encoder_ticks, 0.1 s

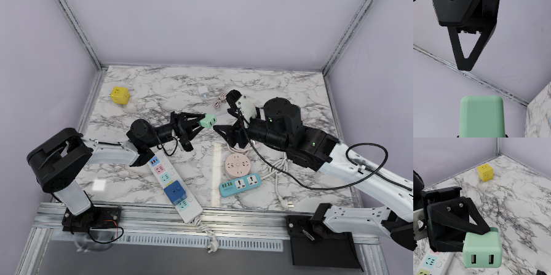R joints 54 73 68 -18 -4 4, 234 -59 324, 48 79 -39, 83 -55 -9, 70. L joints -46 103 44 76 27 57, 267 5 268, 25 -93 26, -34 -34 -88, 26. Camera -114 -29 872, 47 3 -88, 4 -100 -1
2666,2877,2820,1846,2000,2093,70,1524,3222,2547,2911,2360,2700,26

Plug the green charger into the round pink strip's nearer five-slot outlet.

2667,2893,2809,1847,2003,2089,70,1524,3212,2540,2920,2344,2698,0
